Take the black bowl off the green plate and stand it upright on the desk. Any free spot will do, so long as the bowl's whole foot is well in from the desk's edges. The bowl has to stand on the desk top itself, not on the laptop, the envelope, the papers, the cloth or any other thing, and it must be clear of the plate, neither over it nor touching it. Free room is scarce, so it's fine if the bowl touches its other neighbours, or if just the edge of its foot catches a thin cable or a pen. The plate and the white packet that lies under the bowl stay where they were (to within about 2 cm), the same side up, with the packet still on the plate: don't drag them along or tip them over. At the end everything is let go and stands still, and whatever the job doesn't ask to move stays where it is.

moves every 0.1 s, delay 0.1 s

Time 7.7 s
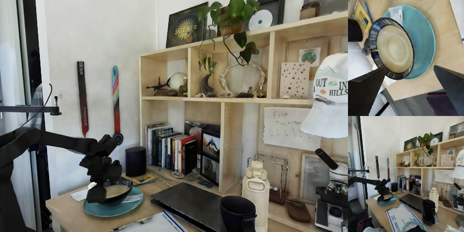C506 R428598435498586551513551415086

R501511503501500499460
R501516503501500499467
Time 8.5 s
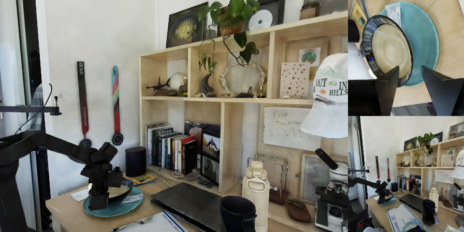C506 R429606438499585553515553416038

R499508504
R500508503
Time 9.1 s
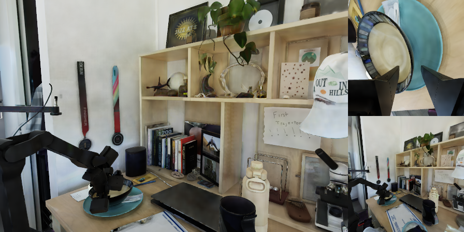C506 R428610440499585553515553416038

R500504502
R500504502
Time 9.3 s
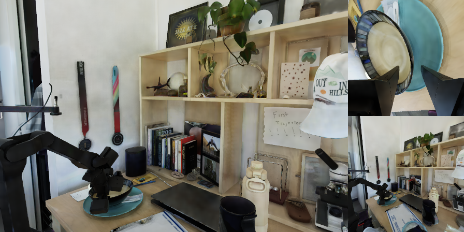C506 R428611440499585553515553416038

R500504502
R499504503
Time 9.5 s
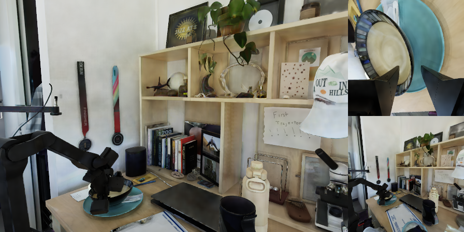C506 R428611440499585553515553416038

R500505502
R500504502
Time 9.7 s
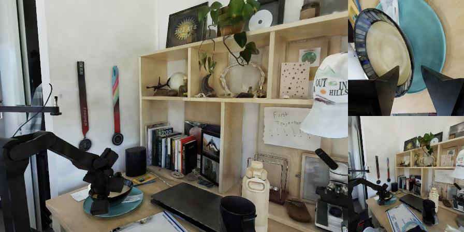C506 R428612441499585553515553416038

R500504502
R499505502
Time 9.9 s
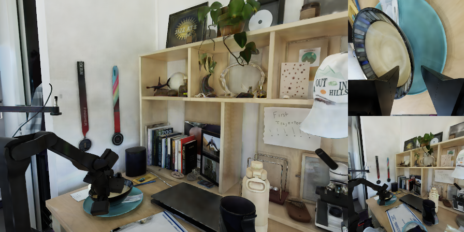C506 R428613441499585553515553416038

R500504502
R500504502
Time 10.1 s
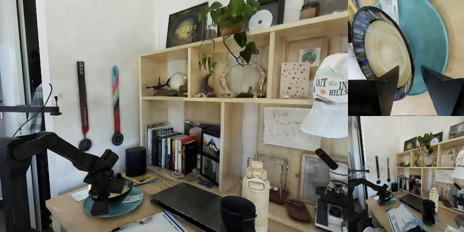C506 R428614442499585553515553416038

R500503501
hold
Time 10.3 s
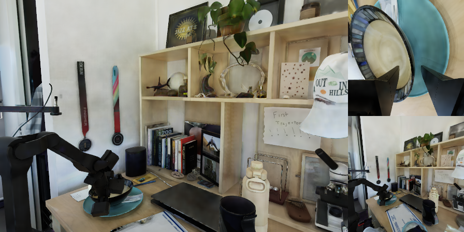C506 R428615442499585553515552416038

hold
hold
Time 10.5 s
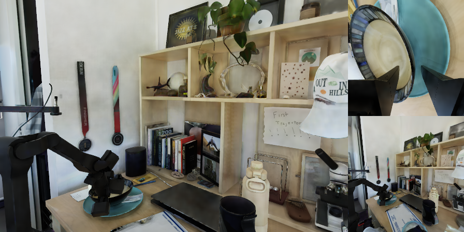C506 R428615442499585553515553416038

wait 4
R499500500500500500462
R500500500500500500462
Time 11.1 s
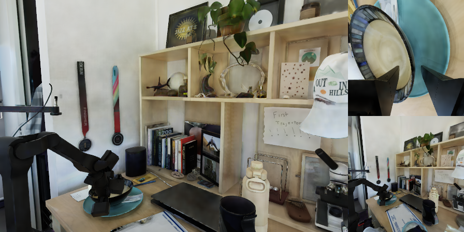C506 R428615442499585553515553416031

R500500499500500500477
R501500500501500500495
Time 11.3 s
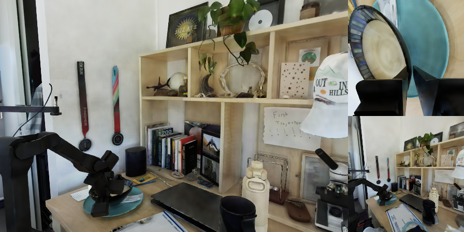C506 R428615442499585552514552416006

R500499501501500500495
R500498501501500500495
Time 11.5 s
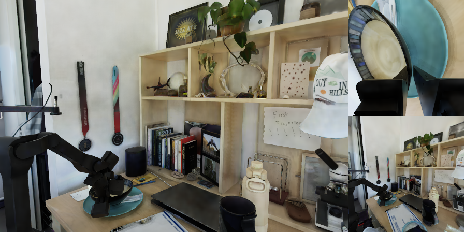C506 R428615442499585552514552416005

R500492501
R500487501
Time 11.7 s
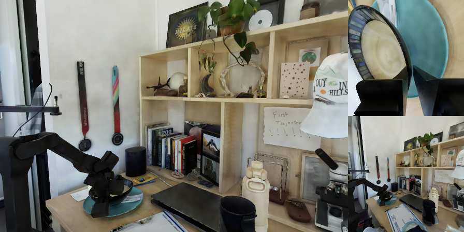C506 R428615442499585552514552416005

R500484501
R500487501
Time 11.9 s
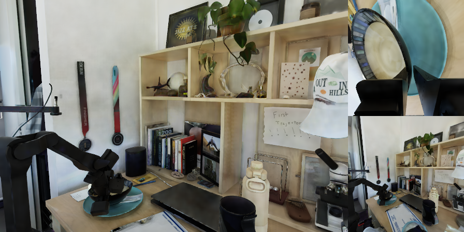C506 R428613442499586552514551415006

R500486502
R500484502
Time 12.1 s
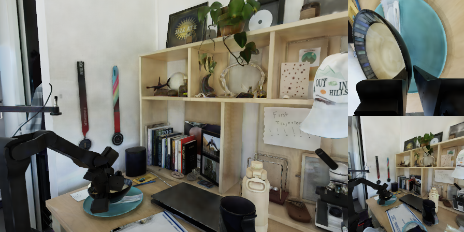C506 R428611442499586552514551415006

R501481502
R501482502
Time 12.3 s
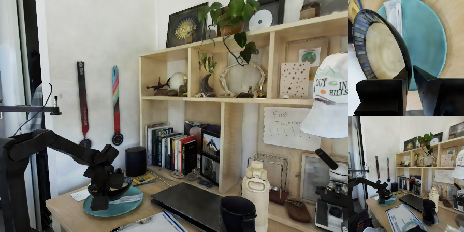C506 R428608442499586552514551415006

R500488501
R500494501
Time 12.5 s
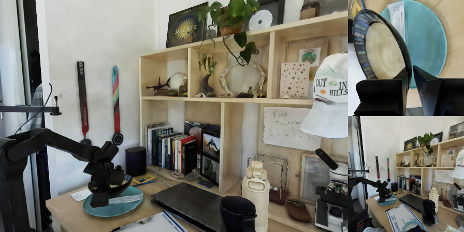C506 R428605442499586552514551415006

R500498501
R500498501
